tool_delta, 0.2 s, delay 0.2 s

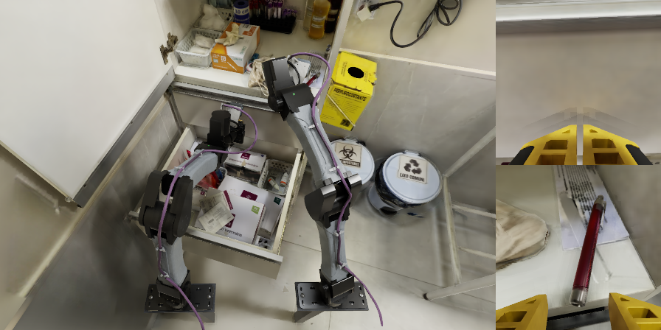R 142 557 657, 39 49 78, 90 -1 -44, 37. L -51 708 674, 29 36 89, 95 2 -31, 0. Camera 590, -1 83 56, 100 2 0

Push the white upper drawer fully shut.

R510503504497504501499 L532501516501509498500
